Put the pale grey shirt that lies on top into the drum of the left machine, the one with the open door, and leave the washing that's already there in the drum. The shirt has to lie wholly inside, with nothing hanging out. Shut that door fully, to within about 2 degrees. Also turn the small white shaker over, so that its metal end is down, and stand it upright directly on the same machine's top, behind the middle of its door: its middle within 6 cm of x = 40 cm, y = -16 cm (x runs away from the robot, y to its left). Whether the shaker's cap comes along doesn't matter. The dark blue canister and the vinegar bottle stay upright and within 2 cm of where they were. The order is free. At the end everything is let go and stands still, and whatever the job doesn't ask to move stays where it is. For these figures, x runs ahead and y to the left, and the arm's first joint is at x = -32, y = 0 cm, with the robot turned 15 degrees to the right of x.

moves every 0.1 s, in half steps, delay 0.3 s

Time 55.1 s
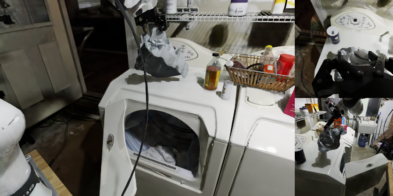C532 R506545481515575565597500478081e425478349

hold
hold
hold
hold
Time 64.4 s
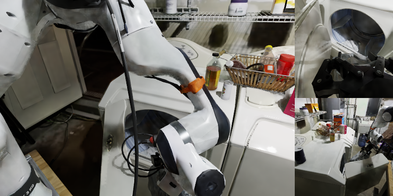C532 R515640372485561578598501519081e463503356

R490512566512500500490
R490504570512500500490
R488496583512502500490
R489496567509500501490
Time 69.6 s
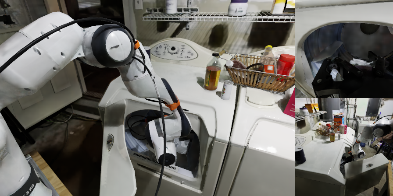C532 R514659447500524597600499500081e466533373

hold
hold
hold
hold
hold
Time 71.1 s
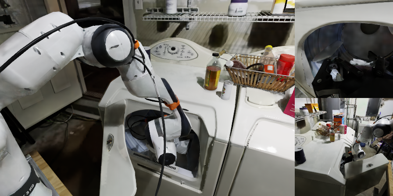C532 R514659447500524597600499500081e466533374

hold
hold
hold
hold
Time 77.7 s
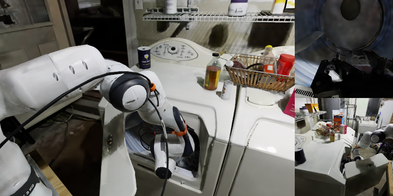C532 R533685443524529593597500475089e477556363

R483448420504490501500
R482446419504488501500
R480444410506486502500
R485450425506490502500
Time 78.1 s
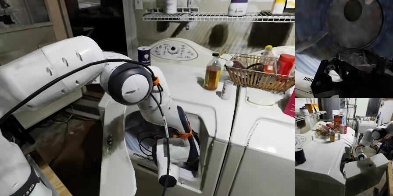C532 R530680431518530594598499482089e480548358

R490434410508490503500
R493416395509490501500
R507390387512492500500
R521370384513496502500
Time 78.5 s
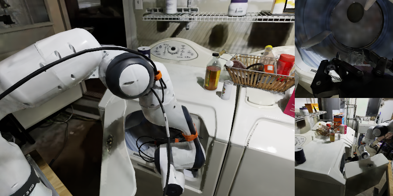C532 R529675421512530595599499488089e481542355

R539352404516502501500
R549344422518508502500
R558340445522512503500
R562340460522514503500
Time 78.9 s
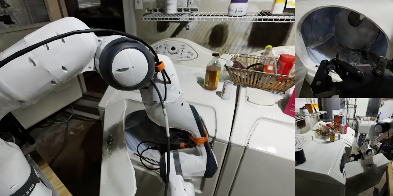C532 R532661403509526596600497492089e482532347

R565340466524516504500
R567342467524516504500
R572342466524518504500
R577344467524518504500
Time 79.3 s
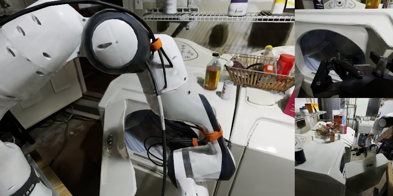C532 R543640397516518597599496485089e481520341

R589350482524520504500
R598356497524522504500
R595386519519518503500
R590416538517514504500
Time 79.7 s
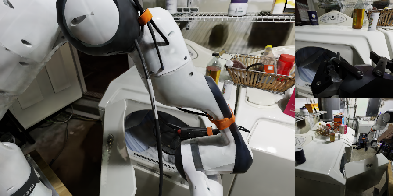C532 R553622393522511597598496479089e478512337

R587444550512512503500
R570468543508510505500
R568484549507508504500
R568494549506508506500
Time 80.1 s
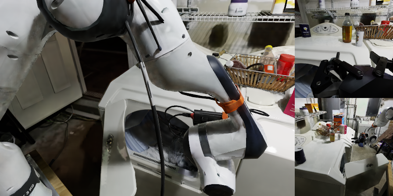C532 R565605396529503596596497471089e475506335

R570500551506508506500
R566504548504506505500
R559506541504504505500
R553508532505504503500
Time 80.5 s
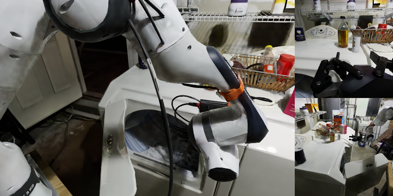C532 R573601404533502594594498467089e475507338

R547508526507504504500
R543508521507504504500
R540508519506504506500
R538506518504504505500
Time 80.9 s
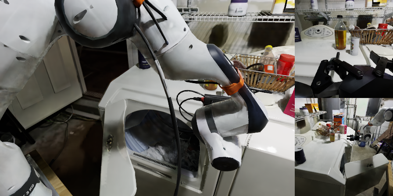C532 R577601409533502594594497467089e476510340

R537506520504504505500
R536504519504504505500
R532504516507504504500
R528506511507504504500
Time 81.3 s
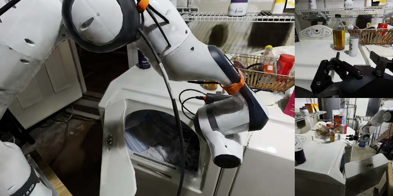C532 R580601412534502594594497466089e477512341

R524506506507504504500
R522506503504504505500
R522506503504502505500
R522504503504502505500
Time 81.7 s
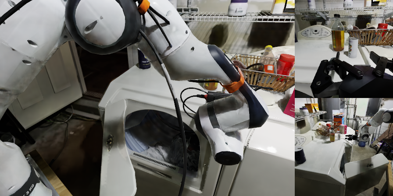C532 R581601413534501594594498466089e477513342

R518504502
R513506502
R507504500
hold
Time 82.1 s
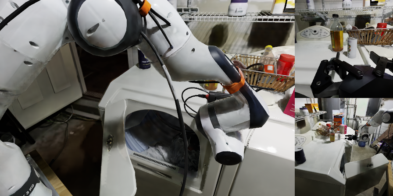C532 R583601414535501594594500465089e478514342

hold
R498496499
R496496499
R496498499
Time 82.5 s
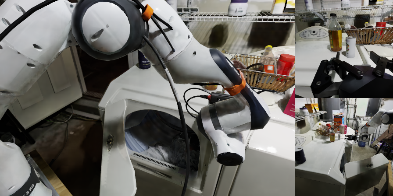C532 R584602414535500594594500465089e478516342

R496498499
R497498498
R497498498
R497498498
R496498499
R506500528501500498486
R515502553501500498486
R519504558500500500488
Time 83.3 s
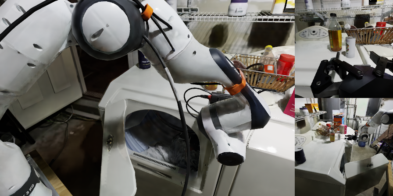C532 R585602414535501594594500465089e478516343

R527510565
R530514560
R533514552
R531516544
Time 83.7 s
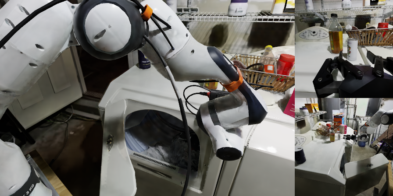C532 R585601421535500594594500465075e478517345

R527514532
R524512525
R523510523
R523508523
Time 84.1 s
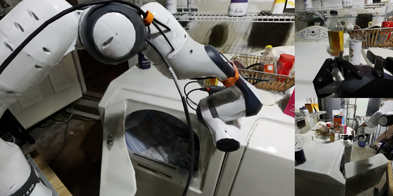C532 R587602427534501594594500466075e478520348

R522508524
R521510523
R521510523
R518510517
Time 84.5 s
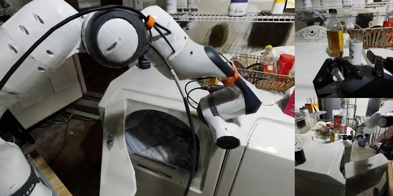C532 R589602430534500594594500466075e479522349

R517510511
R514508507500504500460
R514508504500504500460
R514508504500502500460
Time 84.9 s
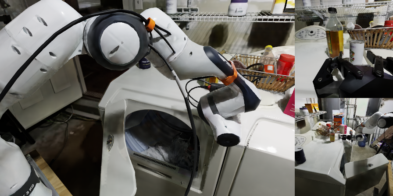C532 R589602432534500594594500466075e479524350

R513508506500502500460
R511506505500502500460
R508504503500502500460
R504504501500500500460
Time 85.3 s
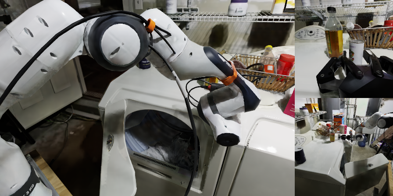C532 R590603433535501594594500465050e479524350

R504504498500500500460
R502504497500500500460
R501504496
R498504496
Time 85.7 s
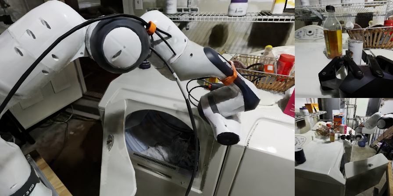C532 R591603434535500593593500465041e479525350

R498504496
R498504496
R498504496
R498504496
R498504496
R497504498
R497488498497500491490
R496472495493498481490
R493460493487498465490
R487446491481498452490
R477438495479496445490
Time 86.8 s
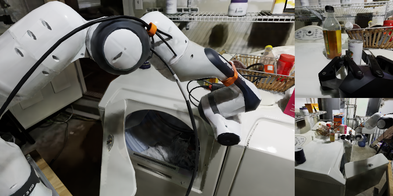C532 R592603433536500593593498464041e480525350

R465432499480494444490
R452432504479494441490
R442436508479492441490
R434438509482492440490
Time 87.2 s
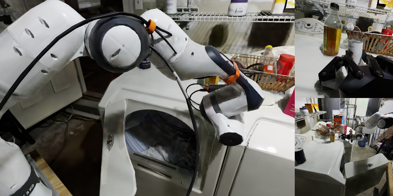C532 R593600431536501593590474465041e479523350

R431438510482492440490
R427442512485492440490
R426444514485494440490
R422446516485494440490
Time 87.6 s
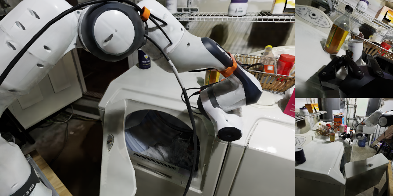C532 R589597432535502594582450471041e476519351

R421446518487494439490
R420444519487496439490
R421442522488496437490
R418446523488498437490
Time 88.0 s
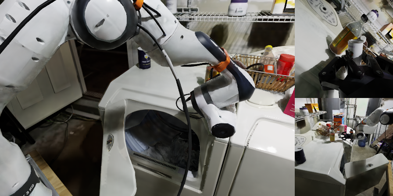C532 R580596434532504595563424482041e472513352

R417448524490498438490
R415450523490498438490
R415452523490496438490
R416452522491498437490
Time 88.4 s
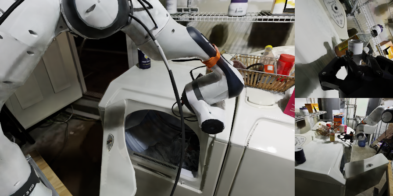C532 R571595438530504595540409492041e468509354

R416450522491498437490
R416450522491498437490
R415450523491498437490
R415450523491498437490
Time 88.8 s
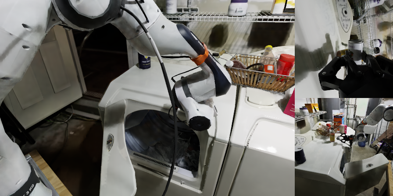C532 R562595442529504596516401500041e464505356

R416450522491498437490
R418450523493498438490
R423450523494498436490
R427450524494498436490
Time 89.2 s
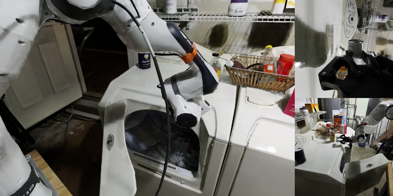C532 R551595447527505596485402509041e459502359

R429450525492498435490
R431454524492498435490
R432456523494498436490
R438460522494500436490
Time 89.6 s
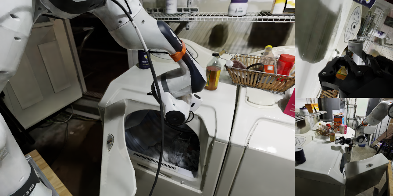C532 R542595451526505597461409515041e455499361

R442464522494500436490
R448464521494500436490
R452464521495498435490
R458466520495498435490
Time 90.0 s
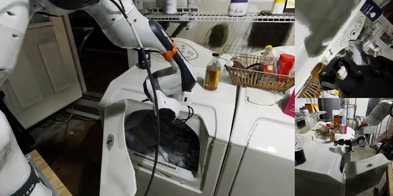C532 R533596456525505597434428520041e451498363

R462472518495498435490
R468478515495498435490
R474484514495498435490
R481492511495498435490
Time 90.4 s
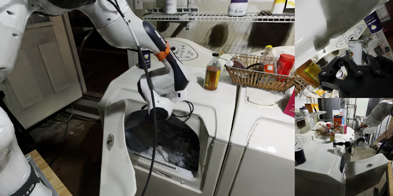C532 R528598459523505597418448522041e449498365

R485498512495498435490
R492500509498498441490
R496498507500500450490
R500490507503500463490
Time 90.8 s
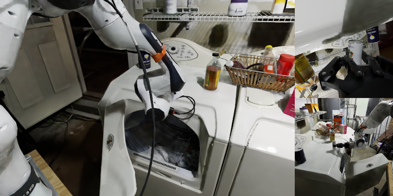C532 R524601461522505597405478523041e447499368

R502486508505500474490
R503482509508500481490e483512522
R503482509507500486490e481514526
R502488511506500487490
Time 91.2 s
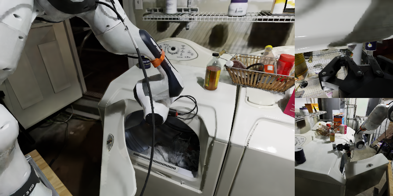C532 R523605461522505597403494522041e447502371

R500494512507500490490
R501494510505502492490
R499494509505502492490
R500494507503500492490
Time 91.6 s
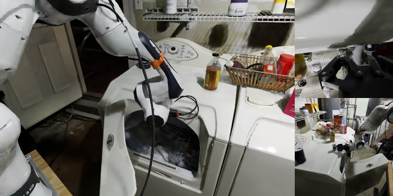C532 R523605461522503598402497522041e446504373

R500494507503500492490
R499494509503500492490
R500494507503500492490
R498494506503500492490
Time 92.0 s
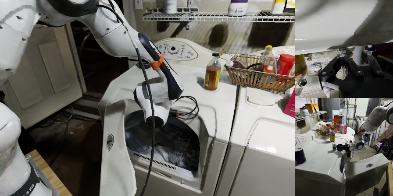C532 R523605461522502598402497522041e446504374

R498494506502500494490
R498494503
R499492502
R500492500
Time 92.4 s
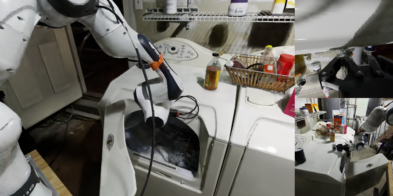C532 R523605462522501598402499522041e446505374

R500492500
R500492500
R500492500
R500492500
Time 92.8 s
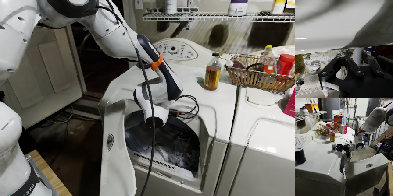C532 R523605462522501598402500522041e445505375

R500492500
R500494500
R501494498502500501534
R501494498502500501534
R501494498502500501534
R501496498502502501527
R501498496500502500519
R501500496499502502510
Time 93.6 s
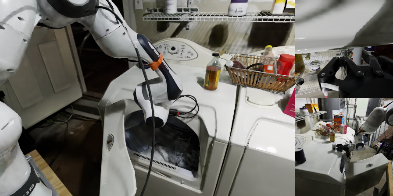C532 R523605463522500598402500522056e445505375

hold
R498500496
R498502496
R498502496
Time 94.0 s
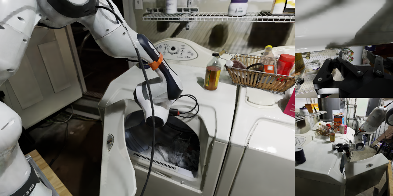C532 R523604463522500598402500522075e445505375

R499502497
hold
hold
hold
R494492472
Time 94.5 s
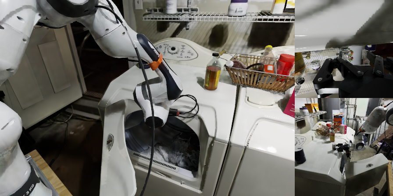C532 R523604462522500598402500522075e445505375

R487482446
R486480441
R473474428496496502500
R460470423492490502500e469446467
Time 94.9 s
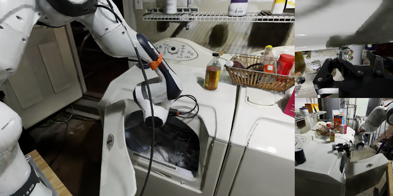C532 R523604460523501597403499523075e445503374

R449466417488488504500e460438459
R433470420477486509500
R416474428467484517500
R408480432460482521500
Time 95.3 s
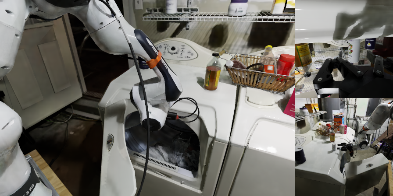C532 R521602449524506597403500524075e442497369

R406476436456482524500
R407476434456484524460
R410476434456486524460
R434478452469490518460
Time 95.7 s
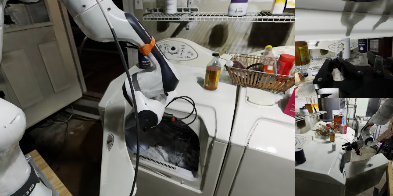C532 R510602439515526595402495517075e435486359

R432484458474496521460
R426496459474502526460
R438502467477502523460
R431506474482510527464
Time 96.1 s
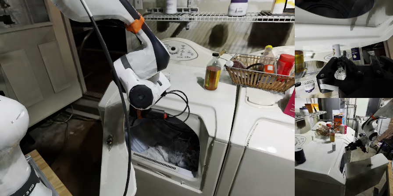C532 R500600431508546589402488514045e429477346

R428508479484518532474
R419518481485526538483
R416518486486530539492
R418518489486534539500
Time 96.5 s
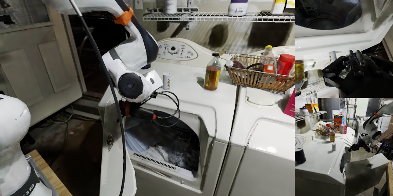C532 R491602426505555583404479520013e426474338

R421520489486536539500
R423520490488536540500
R424520491488536540500
R426520489488536540500
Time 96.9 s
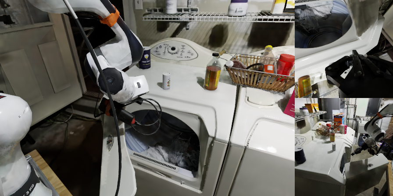C532 R477607422506565576416463539000e423472333

R426520492486538539500
R426522492486538539500
R425522494486538539500
R425524494486538539500
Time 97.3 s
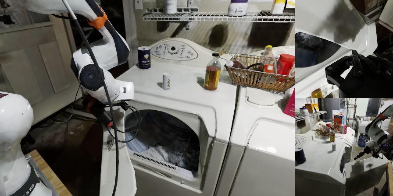C532 R465611419506571570433451556000e420472332

R425524494486538539500
R425526494486538539500
R425528494486538539500
R436546492488534533500
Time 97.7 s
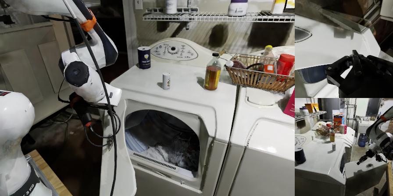C532 R452616417504578563455445570000e418472333

R446564491490528527500
R457580489491524521500
R471594490495516516500
R482598495498510511500
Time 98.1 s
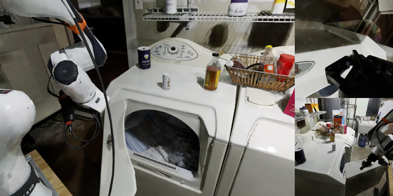C532 R441620414499582558477444579000e416472336

R491592499499506504500
R498582503
R503568507
R505556511
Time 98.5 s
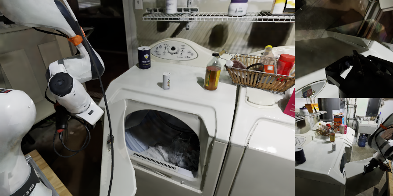C532 R436631410498583556487445582000e414475345

R507546514
R508538517
R508534520
R508530520
